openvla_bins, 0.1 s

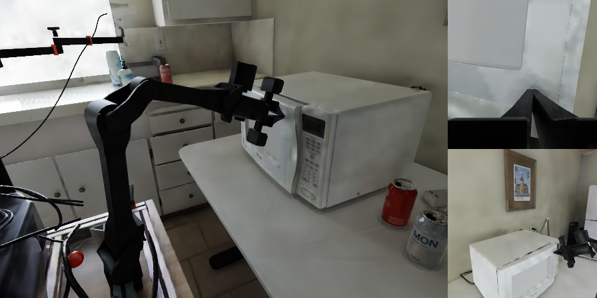R 169 -97 759, 79 8 61, 25 -95 -20, 0. Camera 517, -6 -90 -42

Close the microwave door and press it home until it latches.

130 127 129 128 128 128 0
